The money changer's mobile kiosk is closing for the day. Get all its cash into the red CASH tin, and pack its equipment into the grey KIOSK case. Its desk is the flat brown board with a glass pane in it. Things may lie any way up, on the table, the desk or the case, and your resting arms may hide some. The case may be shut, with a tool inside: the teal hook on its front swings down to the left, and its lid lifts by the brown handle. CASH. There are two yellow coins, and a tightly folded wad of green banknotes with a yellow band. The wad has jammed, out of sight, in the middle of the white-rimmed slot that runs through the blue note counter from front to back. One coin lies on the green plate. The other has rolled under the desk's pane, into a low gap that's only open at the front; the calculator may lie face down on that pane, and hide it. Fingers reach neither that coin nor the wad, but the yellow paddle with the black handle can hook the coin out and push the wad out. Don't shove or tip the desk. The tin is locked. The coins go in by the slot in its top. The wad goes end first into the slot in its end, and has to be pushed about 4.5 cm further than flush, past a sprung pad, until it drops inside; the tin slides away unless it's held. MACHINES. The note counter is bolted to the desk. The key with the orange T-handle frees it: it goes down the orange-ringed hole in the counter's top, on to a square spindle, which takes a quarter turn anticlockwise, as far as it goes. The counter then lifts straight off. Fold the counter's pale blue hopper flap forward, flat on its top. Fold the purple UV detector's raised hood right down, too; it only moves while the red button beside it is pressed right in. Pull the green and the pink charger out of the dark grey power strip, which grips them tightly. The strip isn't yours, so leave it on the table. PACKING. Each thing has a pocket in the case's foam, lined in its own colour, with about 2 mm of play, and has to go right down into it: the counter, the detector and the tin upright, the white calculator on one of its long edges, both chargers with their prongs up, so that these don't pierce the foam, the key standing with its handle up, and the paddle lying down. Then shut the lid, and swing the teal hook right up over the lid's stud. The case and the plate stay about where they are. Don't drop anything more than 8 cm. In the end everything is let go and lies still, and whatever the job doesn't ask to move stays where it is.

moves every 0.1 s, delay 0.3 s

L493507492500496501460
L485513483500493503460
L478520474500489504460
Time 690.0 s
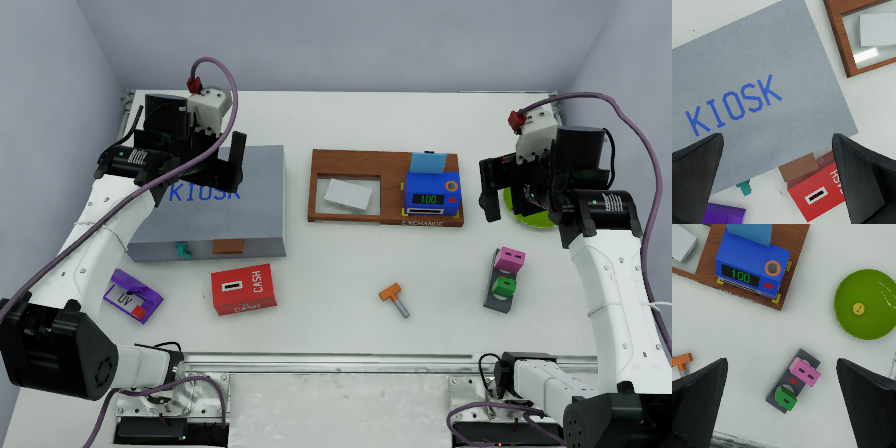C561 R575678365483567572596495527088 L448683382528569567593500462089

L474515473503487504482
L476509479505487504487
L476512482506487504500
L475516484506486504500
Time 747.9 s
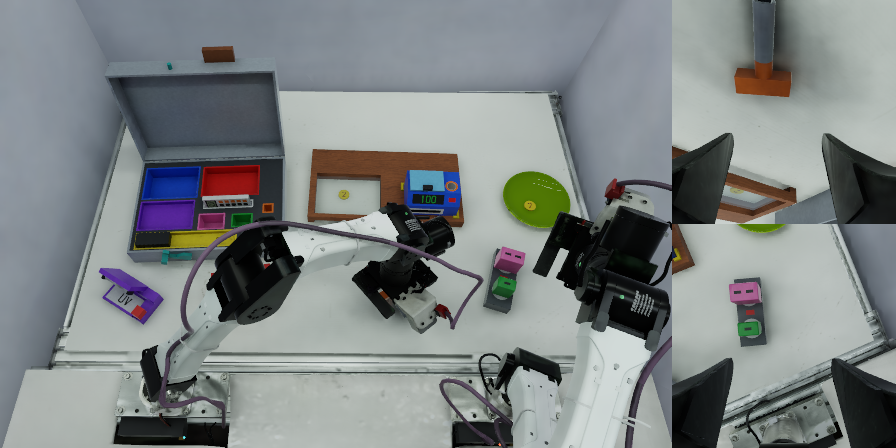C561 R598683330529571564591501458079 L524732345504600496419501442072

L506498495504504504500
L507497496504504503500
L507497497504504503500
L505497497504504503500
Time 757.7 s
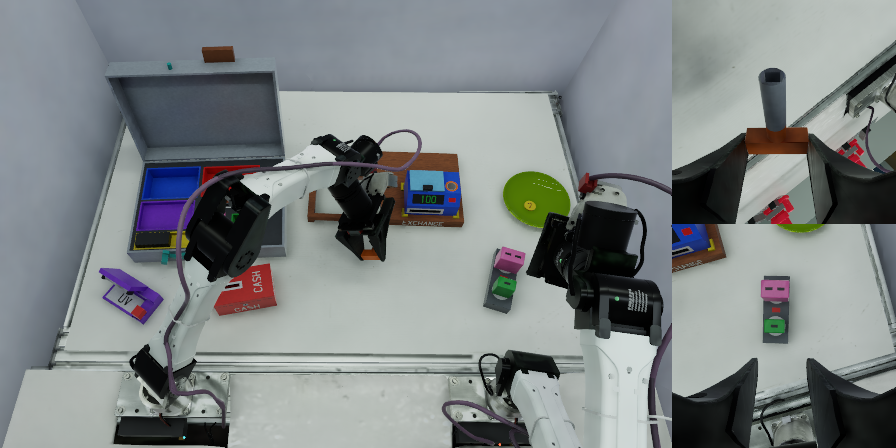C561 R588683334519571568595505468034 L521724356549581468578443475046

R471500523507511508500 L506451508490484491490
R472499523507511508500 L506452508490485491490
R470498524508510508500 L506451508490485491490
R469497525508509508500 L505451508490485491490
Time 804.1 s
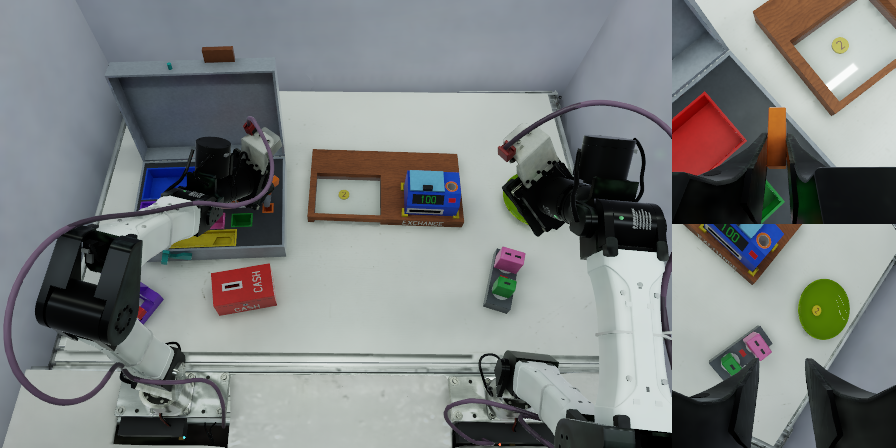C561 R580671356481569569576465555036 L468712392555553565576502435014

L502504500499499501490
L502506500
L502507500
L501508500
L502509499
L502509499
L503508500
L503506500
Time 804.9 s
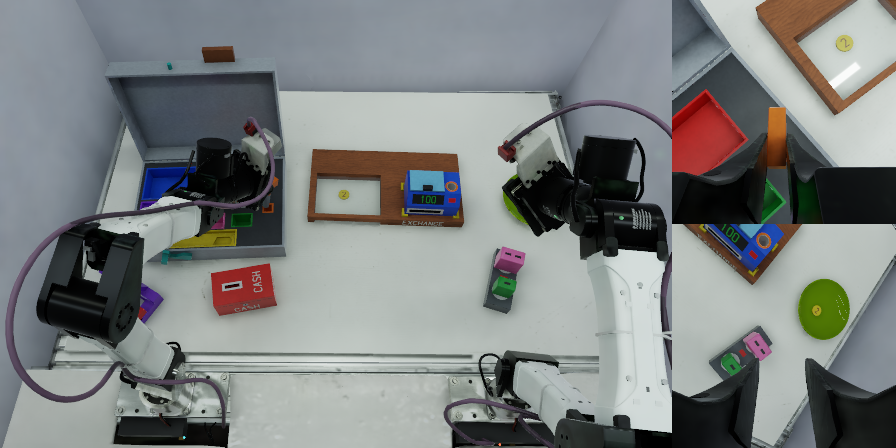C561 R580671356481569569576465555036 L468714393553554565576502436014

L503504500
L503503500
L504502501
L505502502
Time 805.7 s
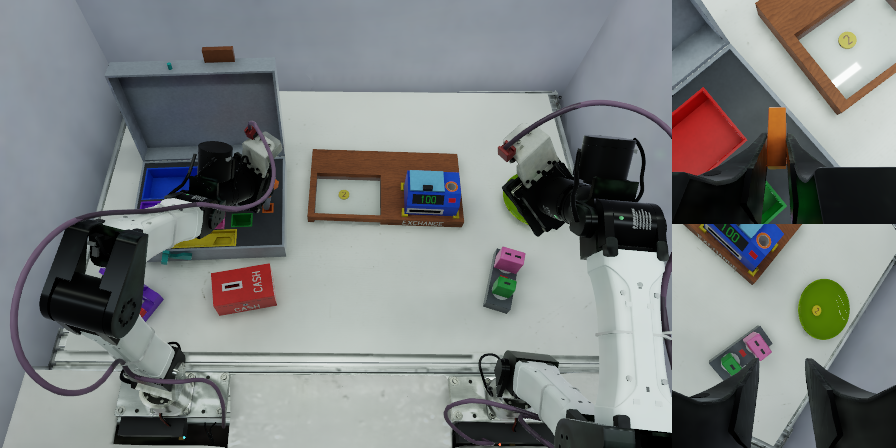C561 R580671356481569569576465555036 L468716393553553566577503436014

L506499506
L503496505503499497490
L500495503506499494490
L498496500509498492490
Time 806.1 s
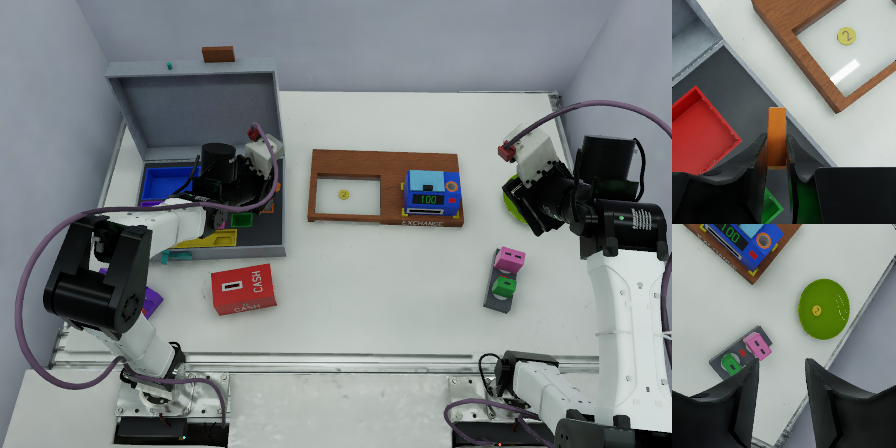C561 R580671356481569569576465555036 L469719393553555564576502435014

L498496498511499490490
L497496497510499491490
L497496496509499491490
L498495498506499493490
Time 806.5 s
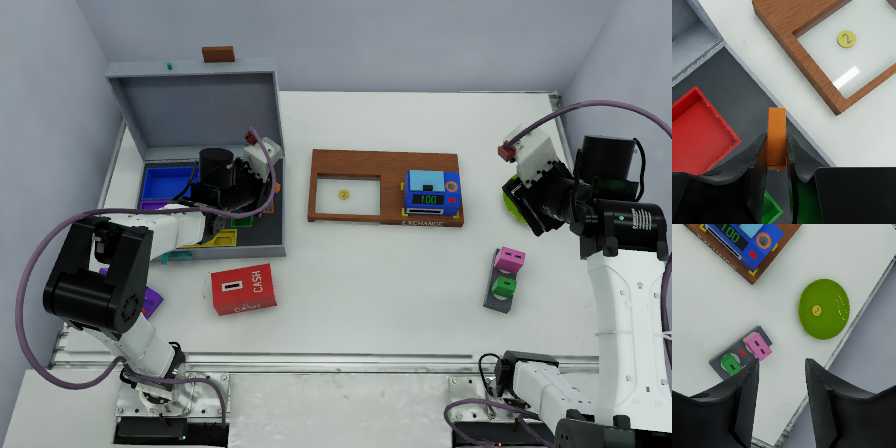C561 R580671356481569569576465555036 L468719392555548568577502436014

L497496497506499492490
L497497496506499492490
L497498497505500493490
L499499499503500495490
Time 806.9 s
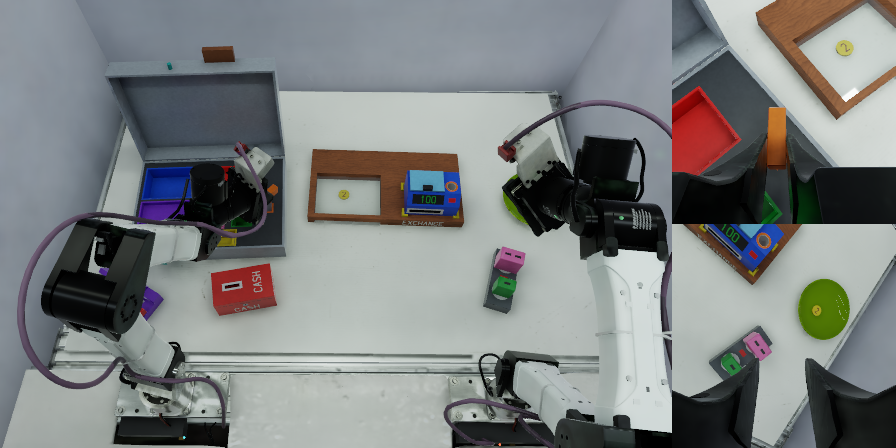C561 R580671356481569569576465555036 L467719391557540572577502437014

L499499500501500497490
hold
hold
hold
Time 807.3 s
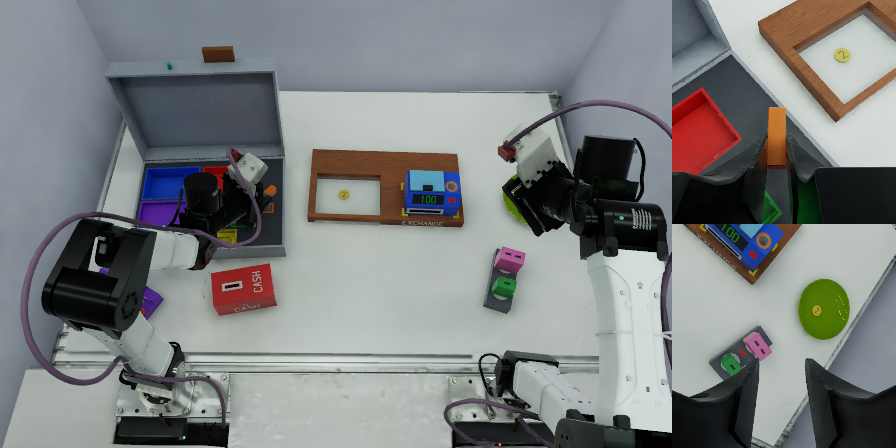C561 R580671356481569569576465555036 L466719390559533574578502437014

hold
hold
hold
hold
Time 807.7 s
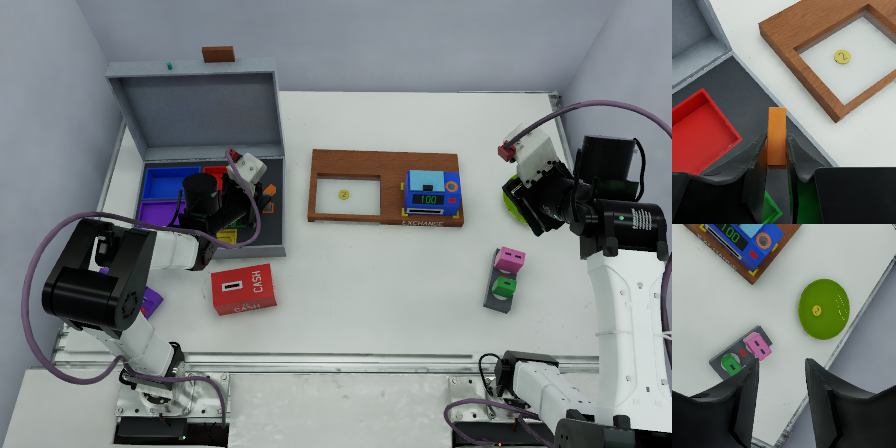C561 R580671356481569569576465555036 L466718390559533574578501437014

hold
L500504499500500499490
L500507499500500498490
L499510498501500497490
L499511498502501497490
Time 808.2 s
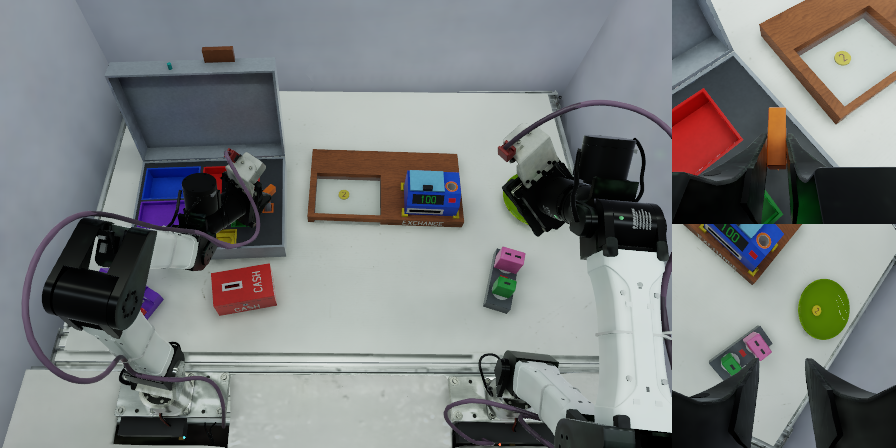C561 R580671356481569569576465555036 L466718390559532574578501437014

L499510498503501497490
L499509498503501497490
L500505498
L500502499
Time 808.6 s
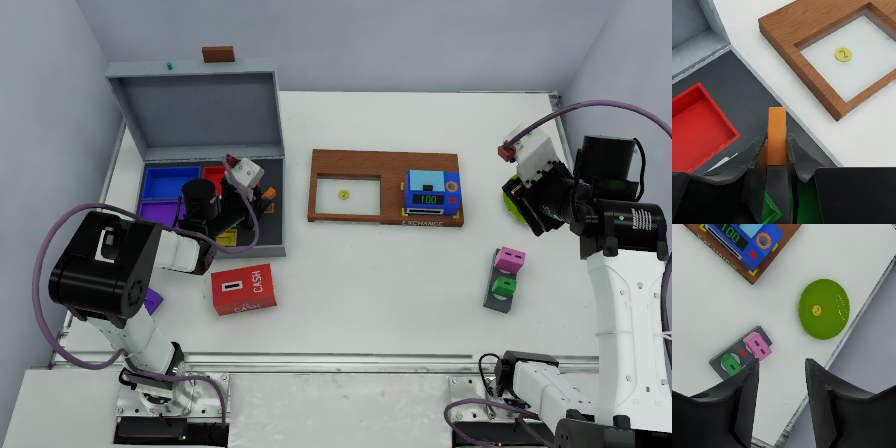C561 R580671356481569569576465555036 L466722390560530574578499437014

hold
hold
L501501499499500500526
L501501499499500500526
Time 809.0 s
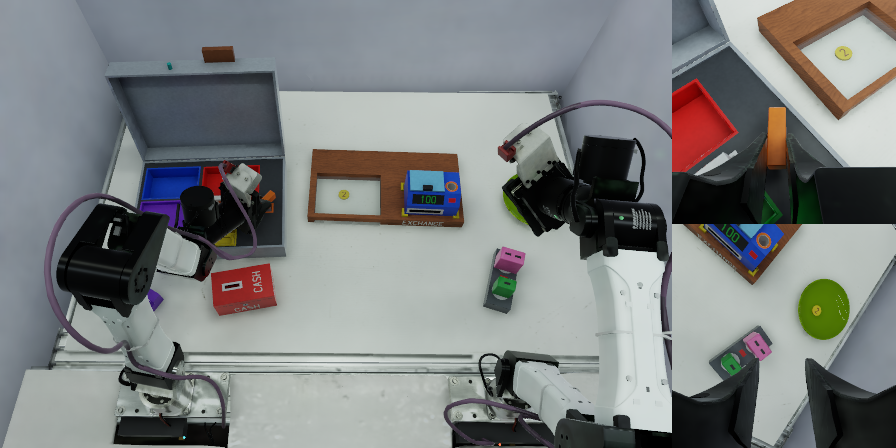C561 R580671356481569569576465555036 L465723390561527575578499437014

L501500499499500500523
hold
hold
hold
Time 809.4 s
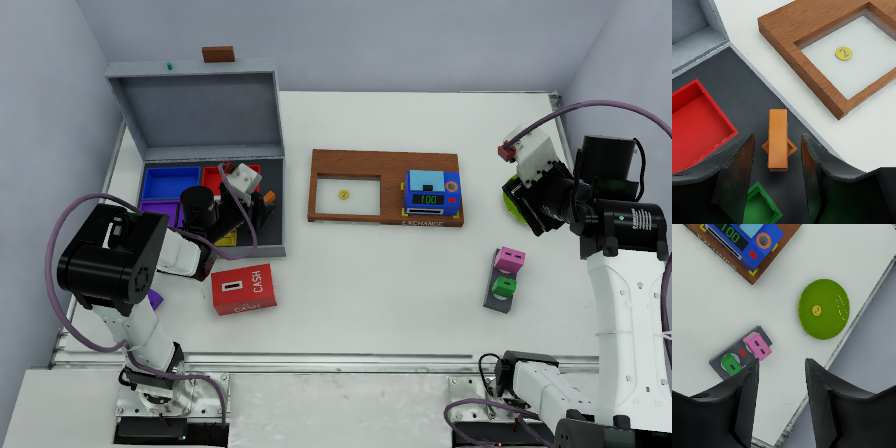C561 R580671356481569569576465555036 L465723390561527575578499437039

hold
L500498498
L498496497
L495489493
L493481489
L487474485499502503500
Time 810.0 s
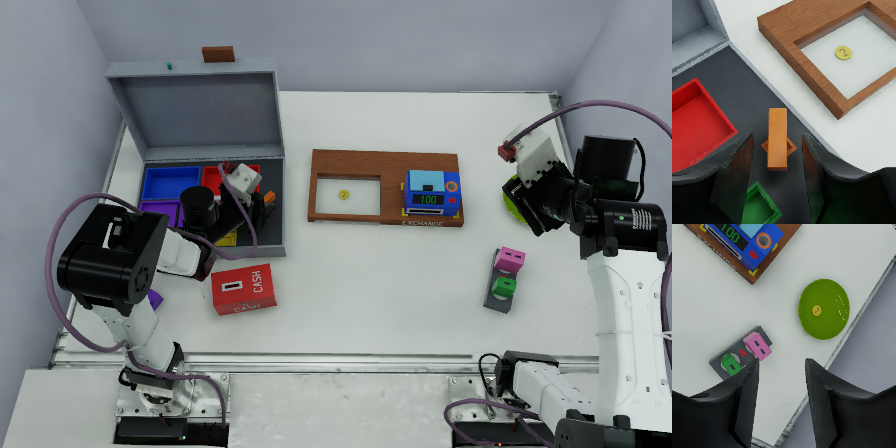C561 R580671356481569569576465555036 L465724389561528574578499437039

L483472483497503506500
L479478483493507512512
L477486483489510517512
L477496486485513521509
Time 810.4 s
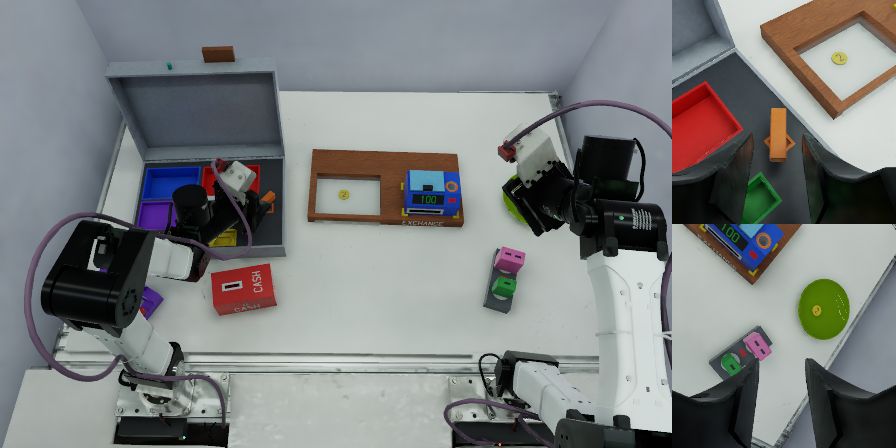C561 R580671356481569569576465555036 L462715387560526575578500438039

L476505483483514523500
L476515479481515524500
L476521476481516524500
L475520476482516524500
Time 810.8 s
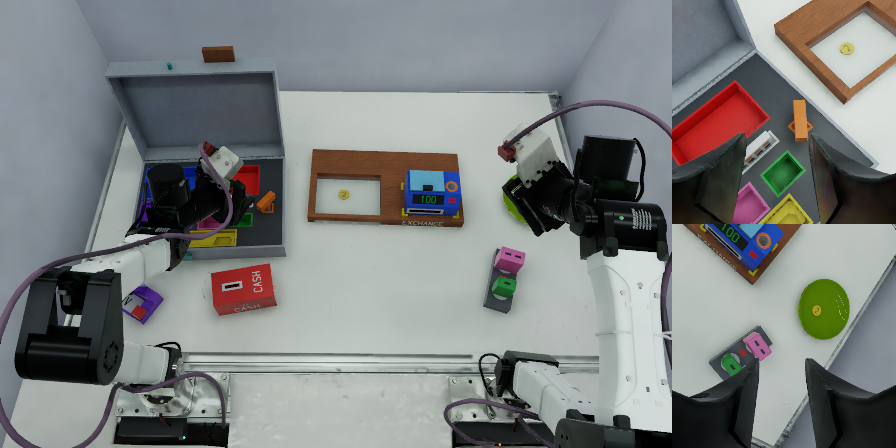C561 R580671356481569569576465555036 L454707386559540570573509433050

L475520477483516524500
L474521477483516524500
L472519478483515525500
L470517480484515525500
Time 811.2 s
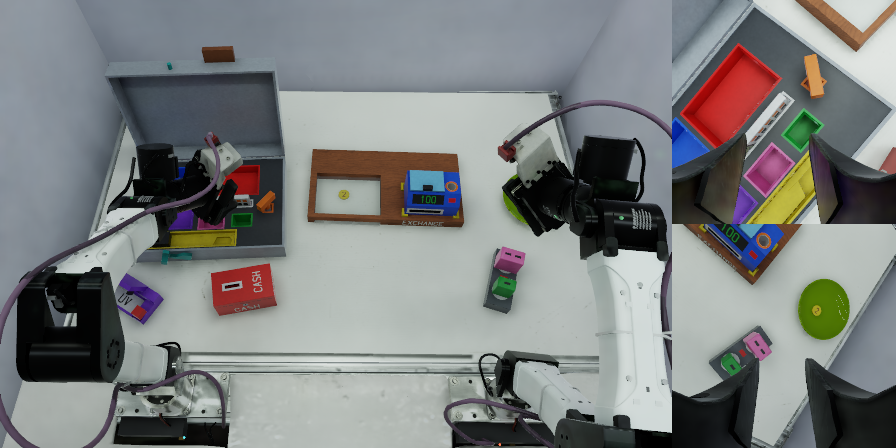C561 R580671356481569569576465555036 L447709383555561557562515423050

L468515480484514525500
L467515480484514525500
L467514480484514525500
L467512480484514525500
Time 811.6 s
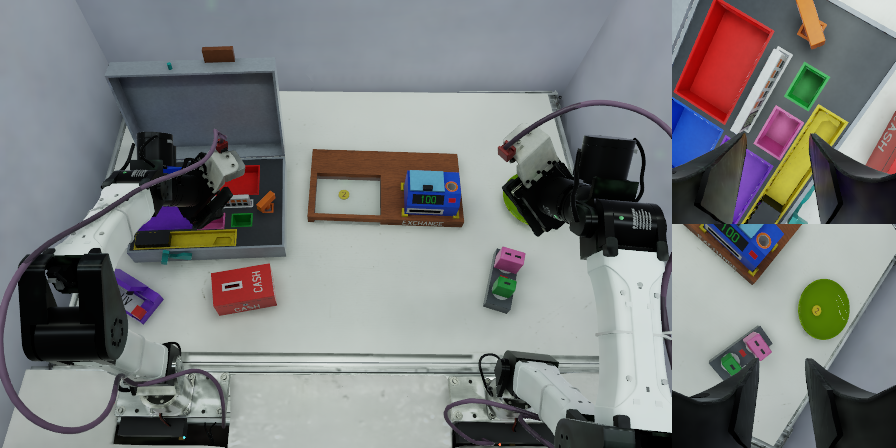C561 R580671356481569569576465555036 L439713380546578542549517414050

L466511480484514525500
L466510481484514526500
L466509481484515526500
L466508482484515526500
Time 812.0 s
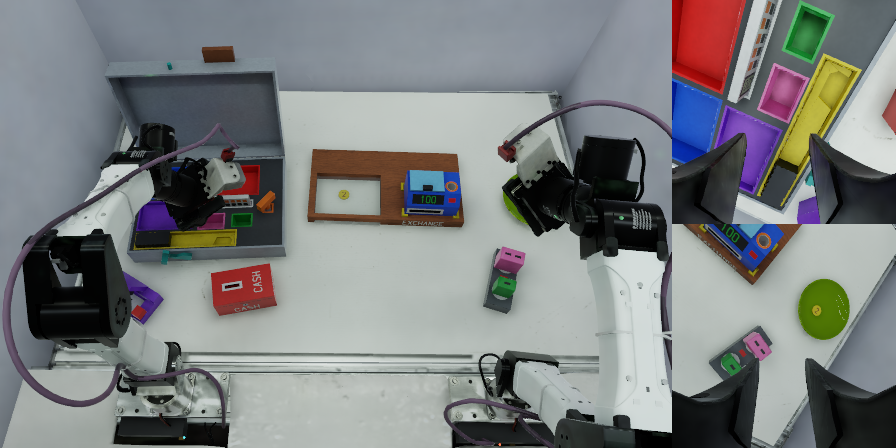C561 R580671356481569569576465555036 L431716377531591528535517408050

L467507482484514525500
L475504485487512519500
L479503486488511517500
L482501488489510515500
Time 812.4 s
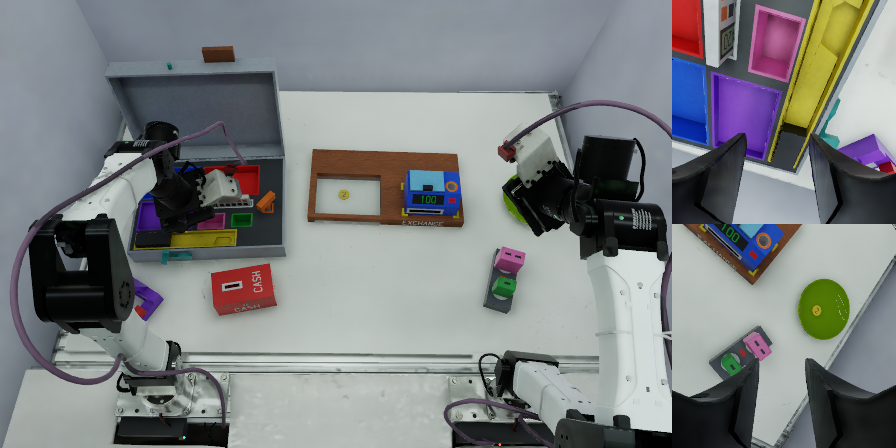C561 R580671356481569569576465555036 L421719374511598515522513403050

L483501489489510514500
L485501490490509513500
L486501490490509512500
L488500491491508511500
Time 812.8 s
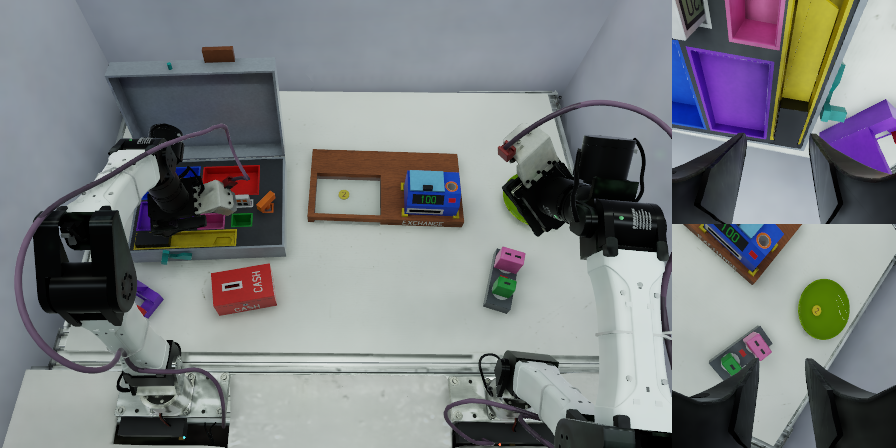C561 R580671356481569569576465555036 L416720373498600509514509401050

L489501490490508510500
L489501490490508510500
L491500491491506508500
L494500492492505506500
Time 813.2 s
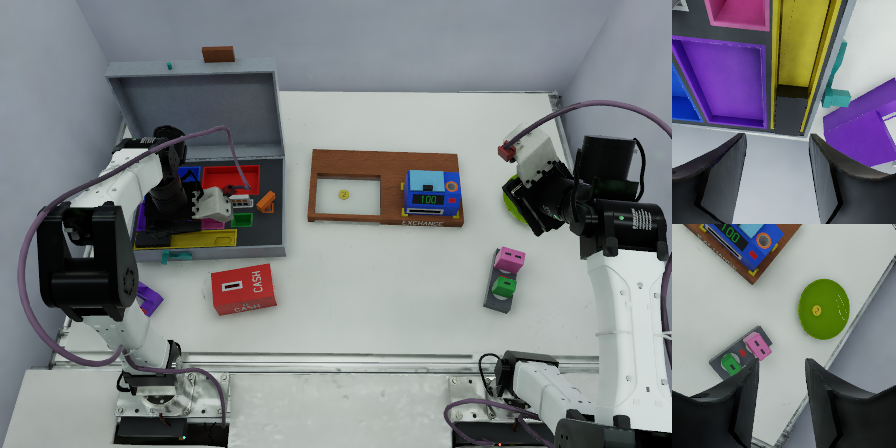C561 R580671356481569569576465555036 L412721372490599506508506401050

L497499492493504504500
L498499493494504503500
L499499493494504503500
L499499493494504503500
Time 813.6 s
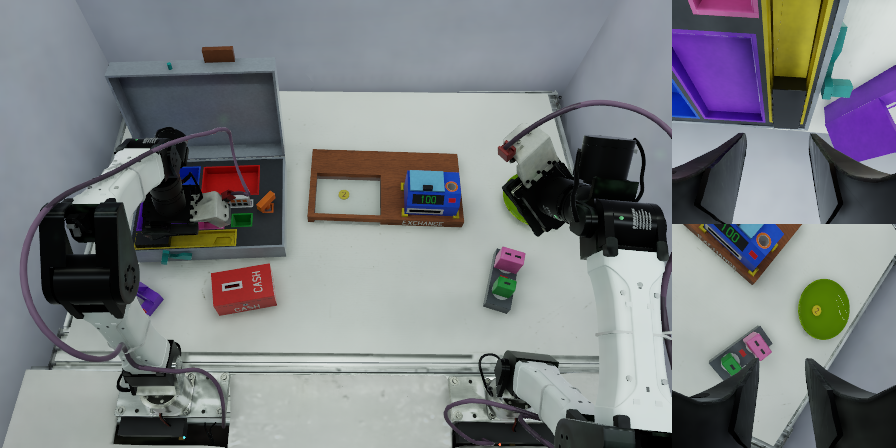C561 R580671356481569569576465555036 L410721371486599503506504400050

L500499494495503502500
L500499496496502502500
L499499497
hold
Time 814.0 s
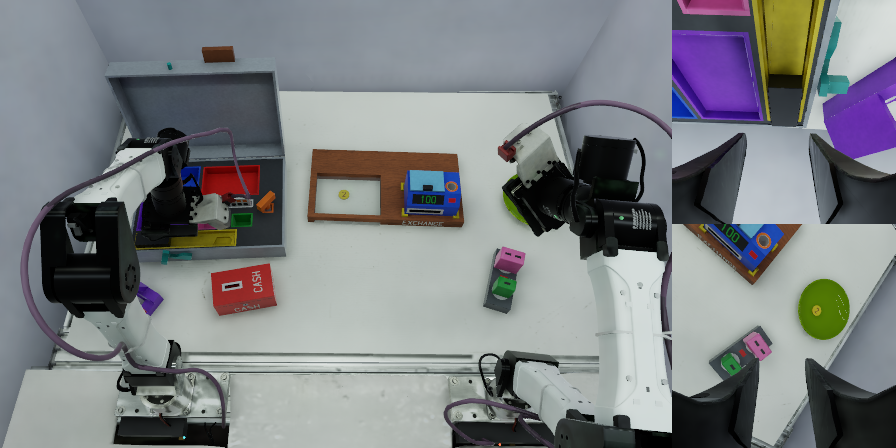C561 R580671356481569569576465555036 L410721370484599500503501400050

hold
hold
hold
hold
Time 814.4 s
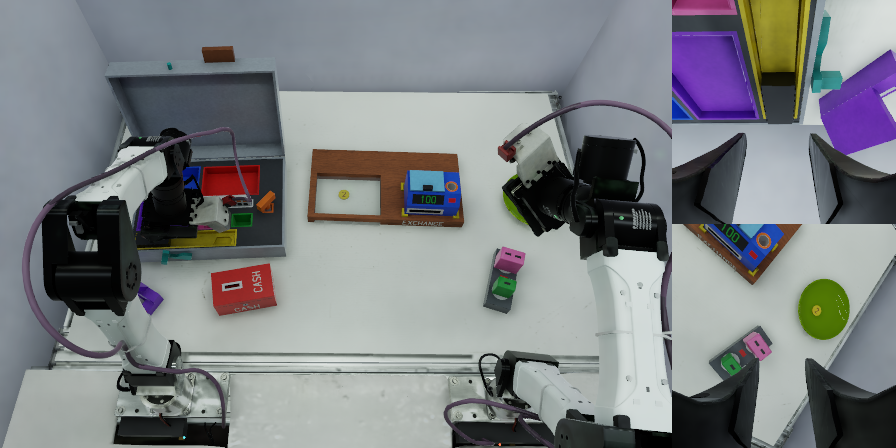C561 R580671356481569569576465555036 L410721369483598498502499400050

L500504501
L500507501
L499512500
L498517500
L498521500
L497522500
L497517501
L497515501
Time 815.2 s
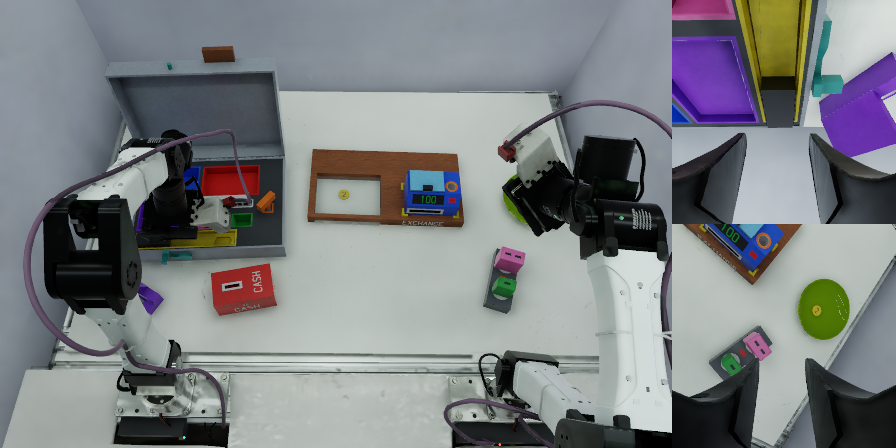C561 R580671356481569569576465555036 L410723369483598498502498400050

L498514501
L498515500
L498514499
L497513500
